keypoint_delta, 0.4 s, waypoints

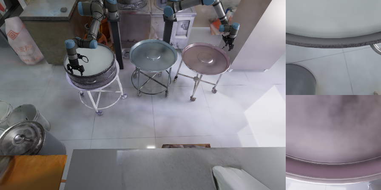R 1055 1267 1594, 14 99 1, -13 0 99, 87. L -598 1125 1014, -3 97 -24, 99 -1 -16, 88. Camera 1188, 1 82 57, 100 -1 0

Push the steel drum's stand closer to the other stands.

R500500500500500496499500505 L483555498496500494497498498
